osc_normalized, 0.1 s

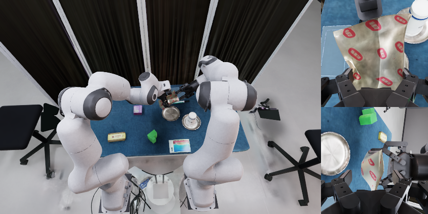R 521 -164 186, -23 85 -47, -12 45 88, 74. L 510 -87 142, 11 -42 -90, -99 -12 -7, 73. Camera -180 -20 1102, 56 -1 -83, -4 -100 -1

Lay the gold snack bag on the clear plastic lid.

[-0.010, 0.043, -0.025, 0.002, 0.003, 0.004, -0.74, 0.003, -0.003, 0.001, 0.000, 0.000, 0.000, -0.72]
